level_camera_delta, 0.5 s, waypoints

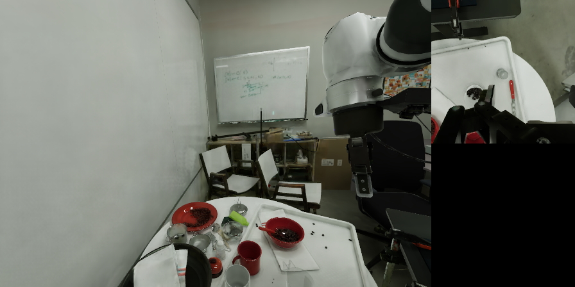R 276 192 303, -1 95 -31, -65 -24 -72, 82. Camera 647, -2 24 97, 100 7 0

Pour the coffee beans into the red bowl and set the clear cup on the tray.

R483556556490515488474
